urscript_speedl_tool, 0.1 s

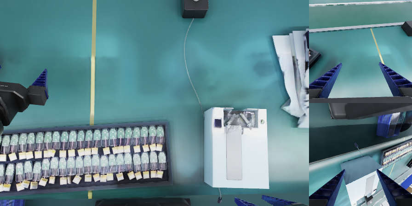R 234 606 -123, -45 88 15, -89 -46 3, 85. L -278 562 161, 11 60 80, 99 -3 -11, 103. Camera 699, 3 99 16, 100 -3 0

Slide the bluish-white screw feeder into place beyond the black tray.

speedl(in_tool([0.006, -0.014, 0.079, 0.06, -0.08, -0.03]), a=5) # right
rq_move(47) # right
speedl(in_tool([0.008, -0.007, 0.004, 0.00, -0.07, -0.10]), a=5) # left
rq_move(0) # left
